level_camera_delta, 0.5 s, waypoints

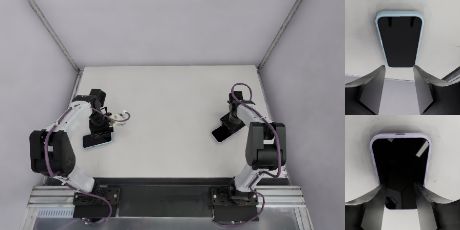R 269 901 405, 18 97 15, 53 3 -85, 47. L -375 849 370, -3 100 -2, 27 -1 -96, 46. Camera 927, -1 88 48, 100 2 0

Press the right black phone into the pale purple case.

R507462503494500501499 L500500500500500500499
